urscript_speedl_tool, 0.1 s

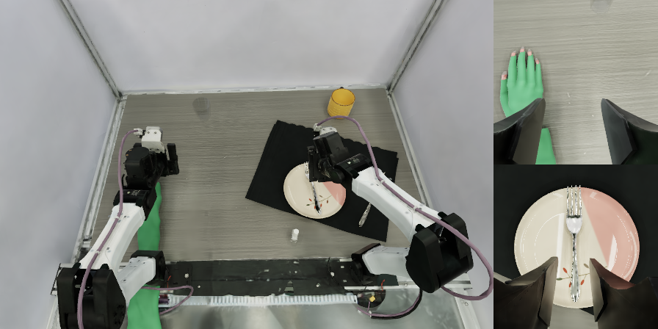R 204 834 451, -8 80 60, 99 1 12, 31. L -280 788 493, 4 39 92, 100 0 -4, 60. Camera 945, -2 86 50, 100 3 0

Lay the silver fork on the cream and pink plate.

speedl(in_tool([0.000, 0.000, 0.000, 0.00, 0.00, 0.00]), a=5) # right
rq_move(160) # right
speedl(in_tool([0.000, 0.000, 0.000, 0.00, 0.00, 0.00]), a=5) # left
rq_move(79) # left
